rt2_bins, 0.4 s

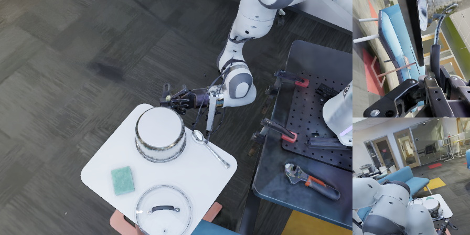R 572 26 6, 86 50 8, 7 -28 96, 13. Camera 313 594 974, 17 -47 -87, -94 -34 0

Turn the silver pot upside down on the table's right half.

0 128 128 129 128 129 128 254
